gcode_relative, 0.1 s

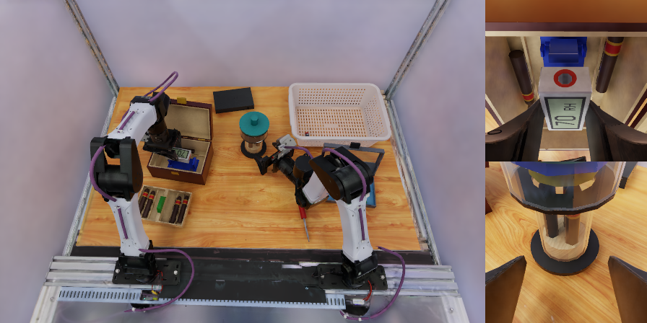R 416 -54 56, 77 64 -3, 64 -77 0, 84. L 390 262 74, 1 5 -100, 99 -15 1, 40. Camera -167 0 976, 50 3 -86, 2 -100 -2

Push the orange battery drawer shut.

T1 G91 G1 X0.0 Y0.0 Z0.0 A0.0 B0.0 C0.0 S84.8
T2 G91 G1 X-0.3 Y-2.6 Z0.2 A0.0 B0.0 C0.0 S0.0
